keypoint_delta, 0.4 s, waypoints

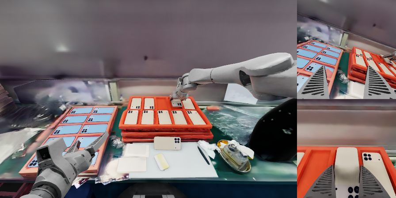R 217 519 793, 1 76 65, 100 0 -2, 77. L -239 415 335, -1 36 93, 95 -30 12, 119. Base. Camera 676, 0 54 84, 100 0 0

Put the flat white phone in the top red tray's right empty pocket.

R496502503516503498487502498 L500500500496501500505498501
